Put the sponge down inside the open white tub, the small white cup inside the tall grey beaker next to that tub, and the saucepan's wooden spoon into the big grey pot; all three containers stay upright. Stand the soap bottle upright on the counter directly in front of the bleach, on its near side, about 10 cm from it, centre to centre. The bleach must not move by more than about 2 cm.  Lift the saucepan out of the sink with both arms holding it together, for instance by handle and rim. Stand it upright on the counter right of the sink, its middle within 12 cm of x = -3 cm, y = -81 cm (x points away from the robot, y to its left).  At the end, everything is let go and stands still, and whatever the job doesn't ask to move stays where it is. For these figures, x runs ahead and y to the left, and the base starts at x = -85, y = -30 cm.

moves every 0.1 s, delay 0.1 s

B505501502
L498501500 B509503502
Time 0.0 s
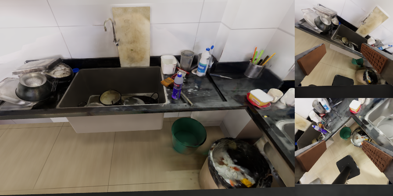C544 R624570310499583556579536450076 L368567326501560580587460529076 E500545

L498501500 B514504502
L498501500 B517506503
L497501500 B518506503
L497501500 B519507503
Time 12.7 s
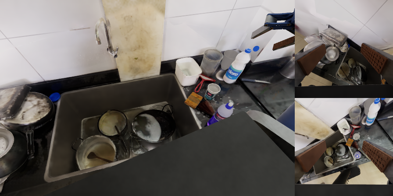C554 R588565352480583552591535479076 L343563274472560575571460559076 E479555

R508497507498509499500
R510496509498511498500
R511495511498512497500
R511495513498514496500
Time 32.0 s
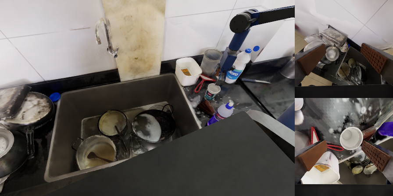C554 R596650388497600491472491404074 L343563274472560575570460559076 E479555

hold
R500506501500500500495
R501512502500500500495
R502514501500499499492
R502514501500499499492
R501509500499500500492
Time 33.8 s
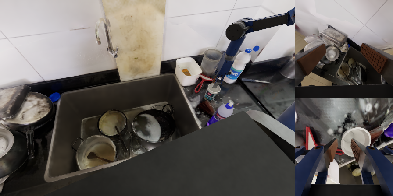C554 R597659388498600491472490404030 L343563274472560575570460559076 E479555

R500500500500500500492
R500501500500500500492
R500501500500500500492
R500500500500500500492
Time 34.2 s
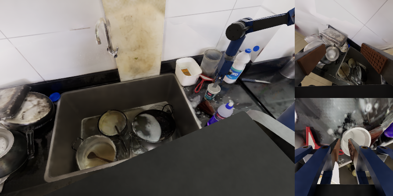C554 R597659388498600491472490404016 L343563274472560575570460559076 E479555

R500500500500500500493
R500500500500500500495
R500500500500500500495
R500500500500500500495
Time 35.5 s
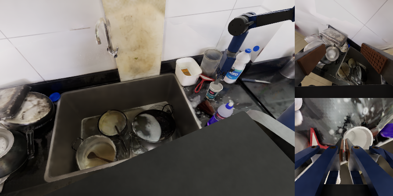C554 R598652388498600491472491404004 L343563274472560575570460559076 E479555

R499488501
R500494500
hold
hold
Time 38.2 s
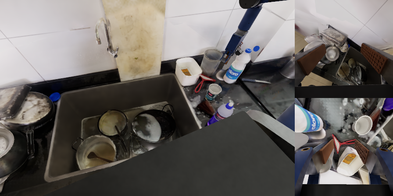C554 R603635403496600496430495428048 L343563274472560575570460559076 E479555

R498509490499496500500
R498510490499496500500
R498510490499496500500
R498510490499496501500
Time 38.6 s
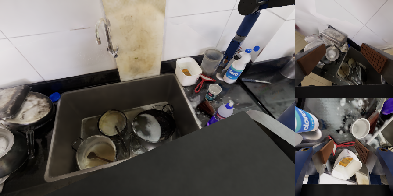C554 R602640398496600495435493424048 L343563274472560575570460559076 E479555

R498509490500496501500
R499508491500497500500
R500506494
R499506494499498500500
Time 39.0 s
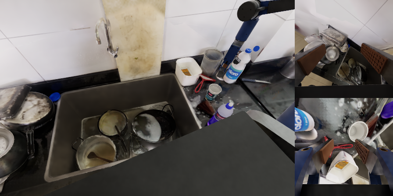C554 R601643394496600494439493421048 L343563274472560575570460559076 E479555

R498506494499497500500
R499506494500497500500
R499505494
R499505495499498501500
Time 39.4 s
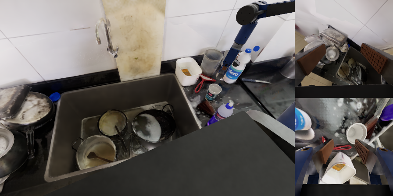C554 R600645392496600494442492419048 L343563274472560575570460559076 E479555

R499505496
R499504496500499500500
R499503496
R499503496500499500500
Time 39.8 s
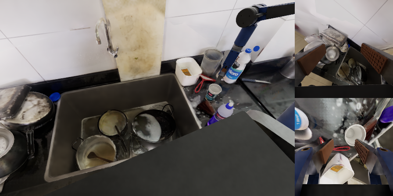C554 R600647390495600493444491418048 L343563274472560575570460559076 E479555

R500503497
R500503498500498500500
R500503498
R500502498
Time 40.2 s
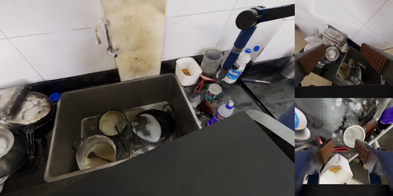C554 R600648389495600493445491417048 L343563274472560575570460559076 E479555

R500502498
R500502498499499500500
R500502498
R499502498
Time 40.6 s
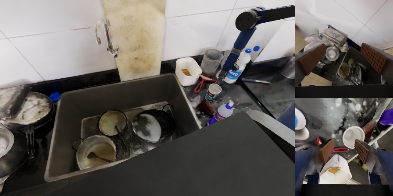C554 R600649388496600492446491416048 L343563274472560575570460559076 E479555

R499502498
R500502498500499500500
R500502498
R500502498
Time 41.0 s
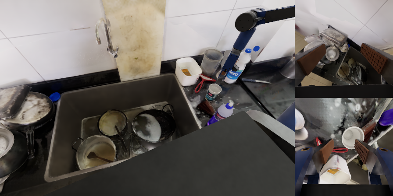C554 R600650387495600492447491416048 L343563274472560575570460559076 E479555

R500502499
R499502499500499500500
R499501499
hold
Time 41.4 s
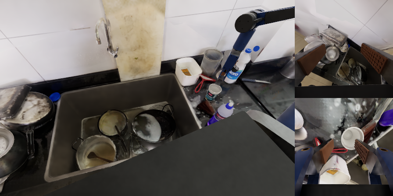C554 R600650387495600492447491415048 L343563274472560575570460559076 E479555

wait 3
R501506500500500500495
R502512500500500500495
R502515499500500500492
R501514499500500500492
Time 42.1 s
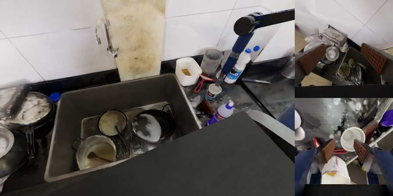C554 R600653387495600492448491415043 L343563274472560575570460559076 E479555

R501513498499500500492
R501510499499500500492
R500508499500500500495
R500506500
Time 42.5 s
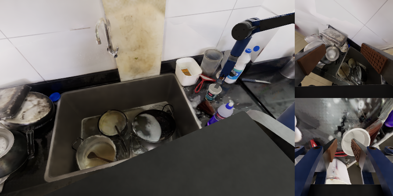C554 R600659387495600492448491415030 L343563274472560575570460559076 E479555

R500504499
R500502499500500500495
R500501500500500500495
R500501500500500500492
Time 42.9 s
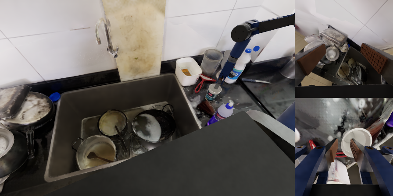C554 R600660387495600492448491415025 L343563274472560575570460559076 E479555

R500500500500500500492
R500500500500500500492
R500500500500500500492
R500500500500500500493
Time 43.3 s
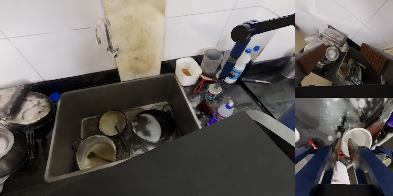C554 R600660387495600492448491415014 L343563274472560575570460559076 E479555

R500500500500500500494
R500500500500500500495
R500500500500500500495
hold
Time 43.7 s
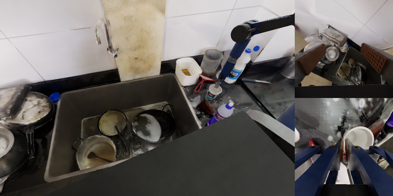C554 R600660387495600492448491415004 L343563274472560575570460559076 E479555

hold
hold
R500494500500500500506
R500488500
R500486501
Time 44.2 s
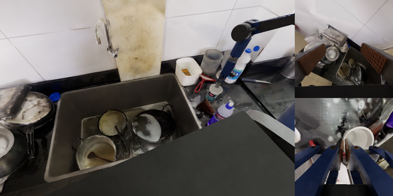C554 R601658387496600492448491415003 L343563274472560575570460559076 E479555

R500487501
R500486501
R500486501
R500488501
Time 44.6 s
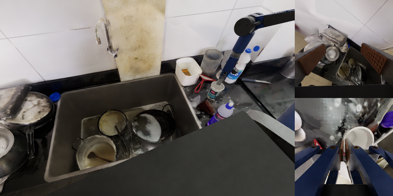C554 R601652387496600492448491415003 L343563274472560575570460559076 E479555

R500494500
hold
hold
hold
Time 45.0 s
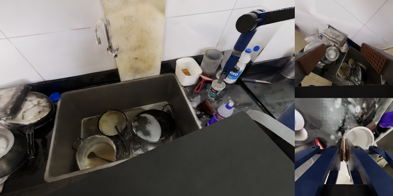C554 R601650387496600492448491415003 L343563274472560575570460559076 E479555

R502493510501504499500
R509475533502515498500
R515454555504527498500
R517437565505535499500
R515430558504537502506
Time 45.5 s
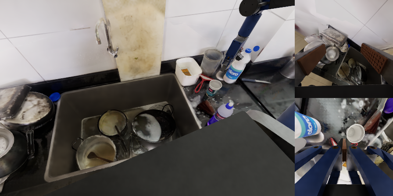C554 R606636403497600497425496434000 L343563274472560575570460559076 E479555

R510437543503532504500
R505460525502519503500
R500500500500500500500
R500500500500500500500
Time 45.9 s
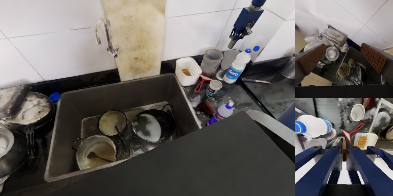C554 R609617417494600502407495464000 L343563274472560575570460559076 E479555

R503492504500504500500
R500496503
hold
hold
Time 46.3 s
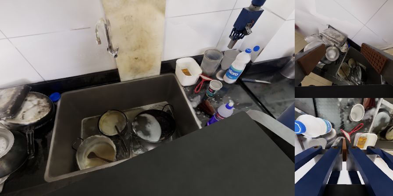C554 R610615418494600502406495467000 L343563274472560575570460559076 E479555

hold
R499509496
R498532486500502500500
R498557469499504499500
R499569452497505500500
R498568441496505501500
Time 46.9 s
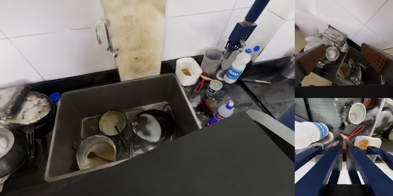C554 R607635407493600502405494471000 L343563274472560575570460559076 E479555

R498555442495505501500
R498533458496503501500
R500512482
R501502496
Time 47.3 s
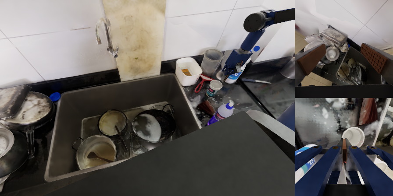C554 R607651390492600497403491476000 L343563274472560575570460559076 E479555

hold
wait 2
R500500500500500500540
R500500500500500500540
R500500501500500500532
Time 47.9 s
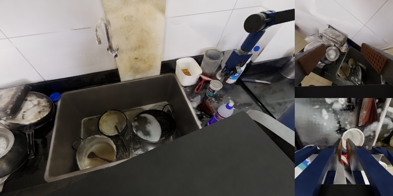C554 R607651390492600497403491476029 L343563274472560575570460559076 E479555

R500501500500500500512
hold
hold
hold
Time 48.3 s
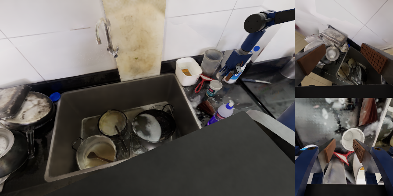C554 R607650390492600497403491476040 L343563274472560575570460559076 E479555

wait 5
R500503501500500500489
R500507500500500500489
R500508499500500500493
R500507500
R500506500
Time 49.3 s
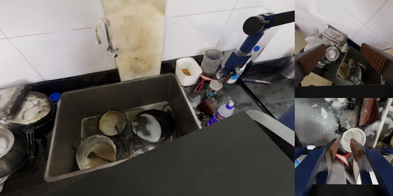C554 R607653390492600497403491476029 L343563274472560575570460559076 E479555

R500506499
R500506499
R500505500
R500504500
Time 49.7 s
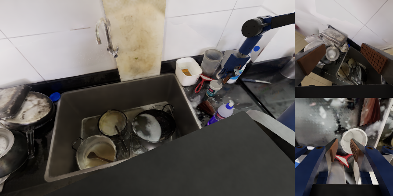C554 R606655390491600497403491476029 L343563274472560575570460559076 E479555

R499504500
R500504500
R500503499
R500503500
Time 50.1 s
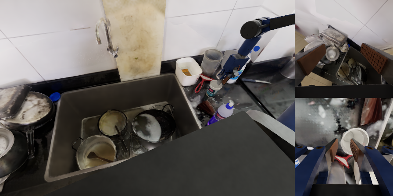C554 R606657390491600497403491476029 L343563274472560575570460559076 E479555

R500502500
R500502500
R500502500
R500503499
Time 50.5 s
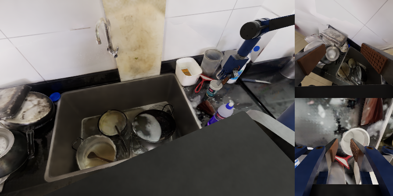C554 R606658390491600497403491476029 L343563274472560575570460559076 E479555

R500503500
R500503500
R500502500
R500502500
